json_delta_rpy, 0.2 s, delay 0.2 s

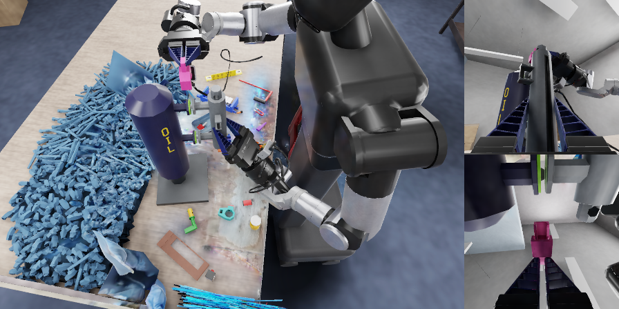R 362 -13 507, -4 98 18, -100 -4 0, 10. L 289 10 318, 56 -30 77, -48 -88 0, 44. Camera 278 469 887, -3 -53 -85, -100 5 0

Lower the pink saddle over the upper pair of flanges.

{"right": {"grip": 0.00}, "left": {"position": {"x": 2.6, "y": -0.3, "z": 0.7}, "grip": 0.00}}
